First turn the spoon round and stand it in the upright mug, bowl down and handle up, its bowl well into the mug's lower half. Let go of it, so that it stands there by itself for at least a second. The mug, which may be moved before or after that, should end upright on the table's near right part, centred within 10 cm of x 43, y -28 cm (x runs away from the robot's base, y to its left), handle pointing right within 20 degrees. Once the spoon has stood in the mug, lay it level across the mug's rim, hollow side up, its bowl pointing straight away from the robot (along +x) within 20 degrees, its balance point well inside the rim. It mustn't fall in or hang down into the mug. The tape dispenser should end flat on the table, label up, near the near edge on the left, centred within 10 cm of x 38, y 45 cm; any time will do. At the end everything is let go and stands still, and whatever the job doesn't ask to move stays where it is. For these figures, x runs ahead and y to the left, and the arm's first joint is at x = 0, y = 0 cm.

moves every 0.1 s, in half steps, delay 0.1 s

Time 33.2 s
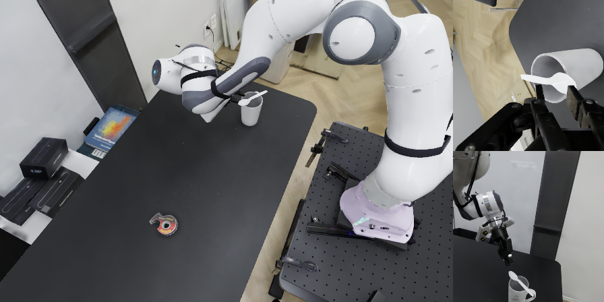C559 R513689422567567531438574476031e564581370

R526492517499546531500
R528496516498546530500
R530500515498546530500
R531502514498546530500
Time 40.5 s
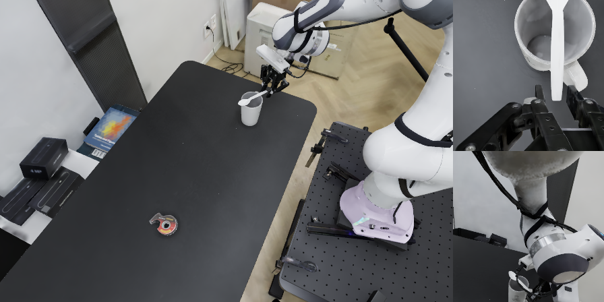C559 R539709441467591476440499580031e607572381

hold
hold
R500498500500500500469
R500498500500500500469
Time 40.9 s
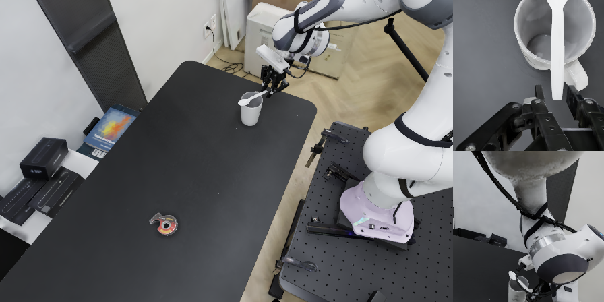C559 R539709441467591476441500580029e607572381

R500496500500500500473
R500496500500500500482
R500498500500500500490
R500498500500500500491
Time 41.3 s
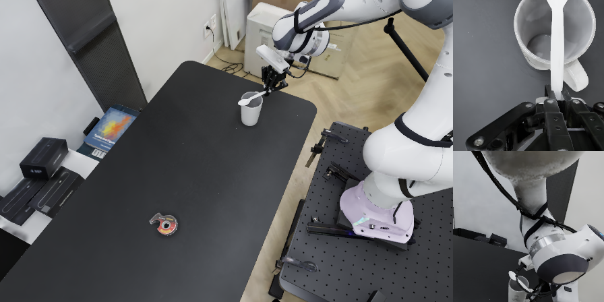C559 R539709441467591476441500580009e607572381

R500498500500500500491
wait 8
R506458501508500488491
R511420501517502474491
R520402499523506461491
R528398490525510454491
R535410480523514451491
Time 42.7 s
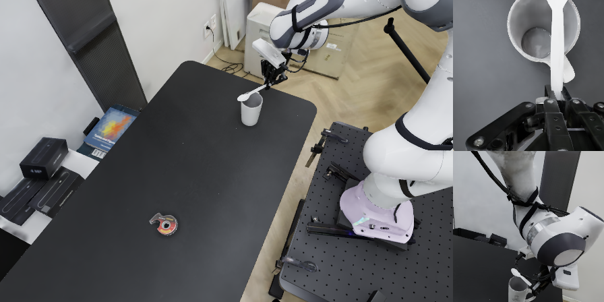C559 R539700444478596485442500582009e604566374

R543424476523518451491
R543436476520520451491
R541444478520520451491
R532448479518520452491
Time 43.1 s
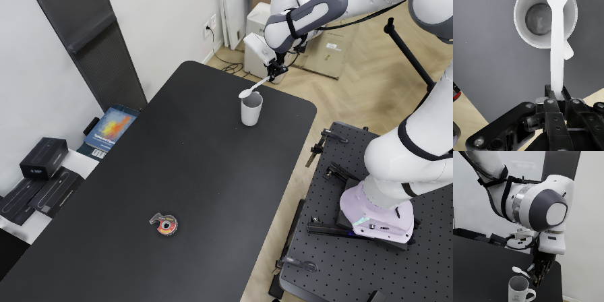C559 R543688443502600499450502586009e598559360

R525448480520520454491
R518450481520520454491
R510450484520518454491
R503456488520518454491
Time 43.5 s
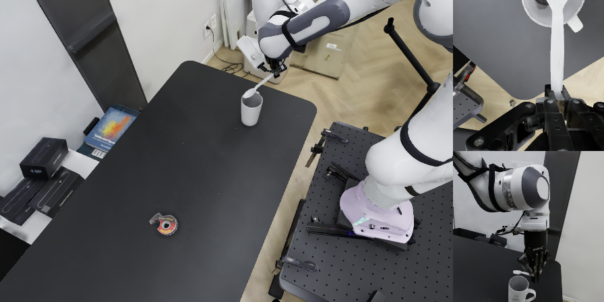C559 R546680439526596509459502591009e595557354

R497464490517518454491
R488478489517520454491
R480496491515520452491
R468536492513518452491
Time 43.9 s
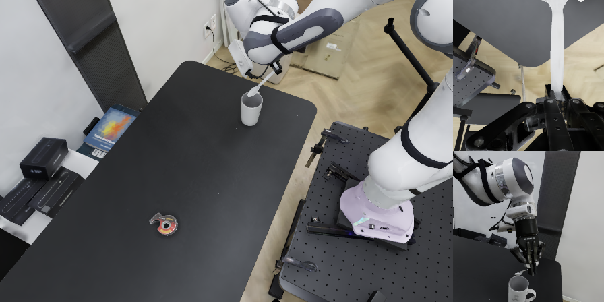C559 R546673436546587517467499595009e592557352

R459572494509516450491
R464574500501512463491
R463588504498512466491
R465590505498512466491
